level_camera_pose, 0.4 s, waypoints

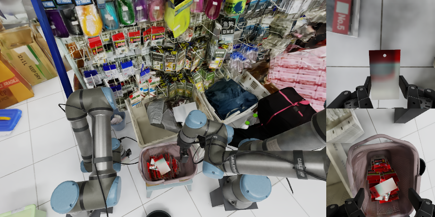R 90 892 300, -12 98 -13, 7 -13 -99, 88. L -284 1281 387, 4 100 3, 86 -5 51, 59. Camera 1380, 0 84 55, 100 0 0
R522723325488598487507487401088 L429820347504600503586495551059

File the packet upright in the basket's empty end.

R523697331436573477511480403088 L431787352512599503593488535044
